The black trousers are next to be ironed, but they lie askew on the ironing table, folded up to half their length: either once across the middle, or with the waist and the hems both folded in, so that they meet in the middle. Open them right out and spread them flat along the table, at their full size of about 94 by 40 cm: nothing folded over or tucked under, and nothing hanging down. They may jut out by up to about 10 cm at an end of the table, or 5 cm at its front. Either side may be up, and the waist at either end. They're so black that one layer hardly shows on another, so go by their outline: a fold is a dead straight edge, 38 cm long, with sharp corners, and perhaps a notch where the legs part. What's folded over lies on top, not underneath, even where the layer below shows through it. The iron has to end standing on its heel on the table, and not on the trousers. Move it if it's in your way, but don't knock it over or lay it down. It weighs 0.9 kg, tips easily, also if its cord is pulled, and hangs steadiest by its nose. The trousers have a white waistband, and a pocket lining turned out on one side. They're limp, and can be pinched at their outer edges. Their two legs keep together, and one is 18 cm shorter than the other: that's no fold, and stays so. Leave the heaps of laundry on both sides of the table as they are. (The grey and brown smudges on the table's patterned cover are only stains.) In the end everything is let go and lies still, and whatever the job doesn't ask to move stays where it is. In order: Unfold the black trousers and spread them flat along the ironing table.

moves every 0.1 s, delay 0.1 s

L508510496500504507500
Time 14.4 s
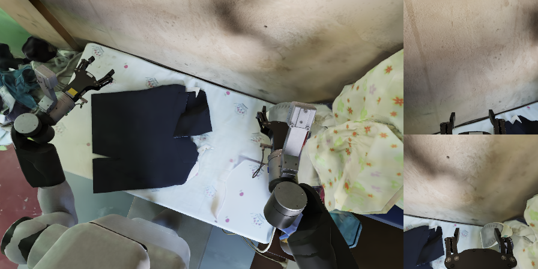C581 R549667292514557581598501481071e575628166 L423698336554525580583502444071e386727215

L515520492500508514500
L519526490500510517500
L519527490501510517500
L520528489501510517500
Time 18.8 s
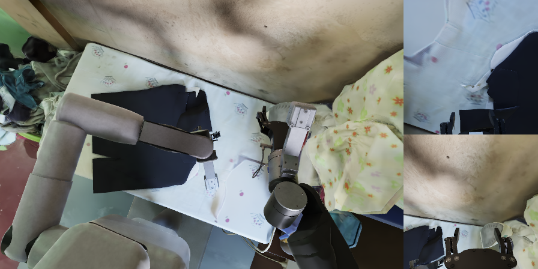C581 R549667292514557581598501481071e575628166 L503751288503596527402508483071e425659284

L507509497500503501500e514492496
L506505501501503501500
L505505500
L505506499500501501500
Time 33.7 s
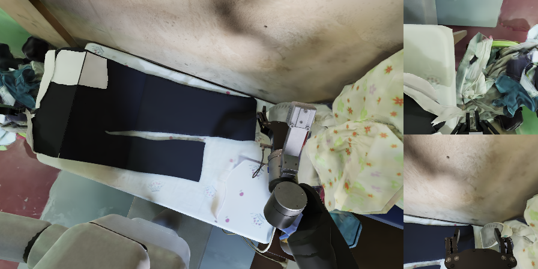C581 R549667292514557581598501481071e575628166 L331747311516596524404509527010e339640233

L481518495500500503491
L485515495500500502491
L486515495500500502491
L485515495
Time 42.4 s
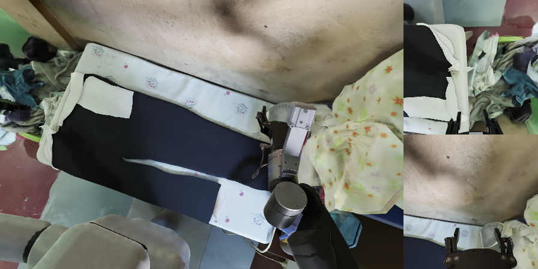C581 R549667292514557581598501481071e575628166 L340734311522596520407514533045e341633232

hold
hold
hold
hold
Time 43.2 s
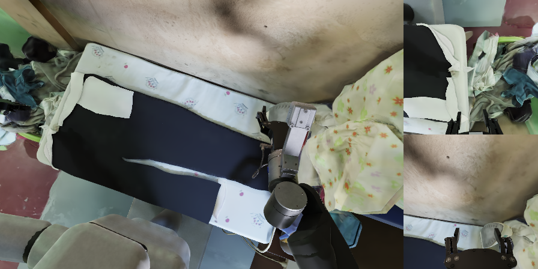C581 R549667292514557581598501481071e575628166 L341734311522596520407514533045e341633232

done
